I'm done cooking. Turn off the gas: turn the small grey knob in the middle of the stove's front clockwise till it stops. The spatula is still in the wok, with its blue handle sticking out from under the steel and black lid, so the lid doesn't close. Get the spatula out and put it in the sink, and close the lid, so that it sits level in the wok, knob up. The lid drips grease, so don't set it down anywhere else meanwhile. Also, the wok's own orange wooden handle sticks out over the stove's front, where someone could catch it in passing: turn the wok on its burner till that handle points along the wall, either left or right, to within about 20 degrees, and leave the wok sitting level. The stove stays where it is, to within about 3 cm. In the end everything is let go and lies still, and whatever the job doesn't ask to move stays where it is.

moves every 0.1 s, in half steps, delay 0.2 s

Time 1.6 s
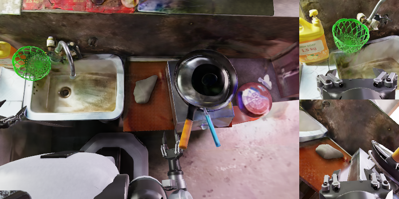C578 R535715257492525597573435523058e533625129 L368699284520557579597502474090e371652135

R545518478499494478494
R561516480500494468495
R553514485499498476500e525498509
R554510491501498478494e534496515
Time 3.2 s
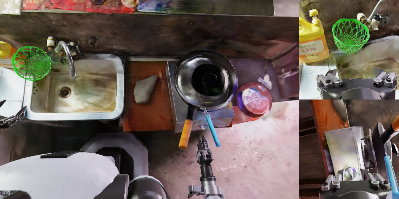C578 R575724250498527596514405527040e547627136 L368699284520557579597502474090e371652135

R524504503499498492500
R520500503501498492500
R518502502501498492500
R518502502501498492500
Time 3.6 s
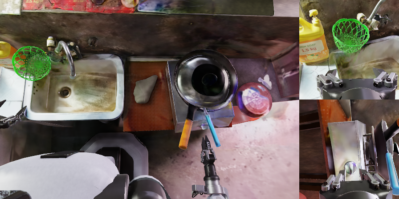C578 R579724250498528596506404528034e549628137 L368699284520557579597502474090e371652135

R518500502501498492500
R516502502499500494500
R510500501
hold
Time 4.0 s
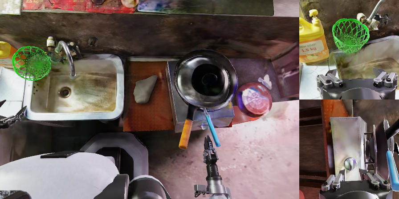C578 R582725250499527596501404528034e549629138 L368699284520557579597502474090e371652135

hold
hold
R497506520501500504500
R495512534501502508500
R494512531501502508500
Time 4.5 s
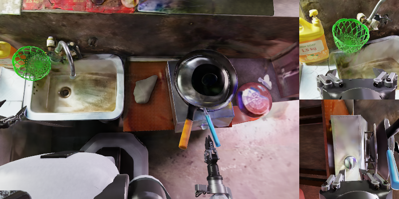C578 R583725251499528596501404528034e550630138 L368699284520557579597502474090e371652135

R493508523499502508500
R495508522499502508500
R493506521
R494506517501500504500
